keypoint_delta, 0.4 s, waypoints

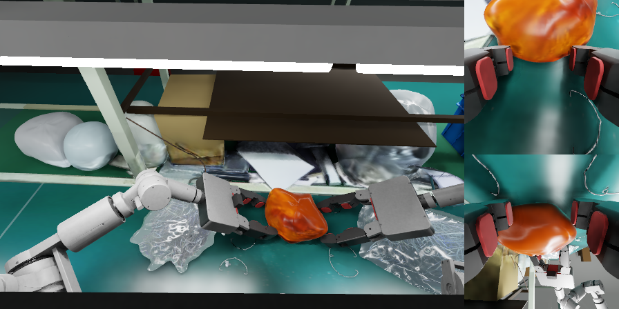R 334 746 372, -71 69 12, -16 0 -99, 106. L 124 747 396, 75 65 12, 15 1 -99, 106. Base. Head 0 46. Camera 774, 0 72 69, 100 0 0

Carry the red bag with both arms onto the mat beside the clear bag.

R497501500500499501501499501 L503500500499500500500500500 B500500500 E500499
